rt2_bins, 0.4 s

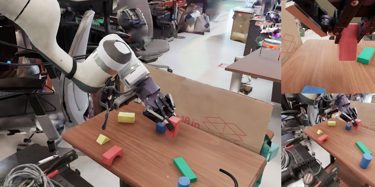R 622 -15 86, 7 -75 -66, -99 -10 0, 29. Camera 52 -398 546, 66 60 -46, 67 -74 0

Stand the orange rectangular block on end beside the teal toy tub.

0 128 128 113 128 127 129 255
